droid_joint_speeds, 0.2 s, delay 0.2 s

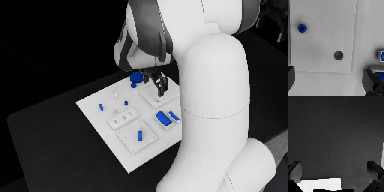R joints 0 -41 -1 -153 0 113 44, 331 -256 307, 0 1 -100, -100 0 0, 85. L joints -2 17 -15 -133 4 149 19, 502 84 83, 1 -3 -100, -100 -9 0, 85. Camera -178 507 884, 60 -34 -73, -51 -86 -2

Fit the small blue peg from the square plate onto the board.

[0.00, 0.00, 0.00, 0.00, 0.00, 0.00, 0.00, 0.00, -0.10, 0.25, 0.03, 0.28, 0.08, -0.05, -0.11, 0.00]
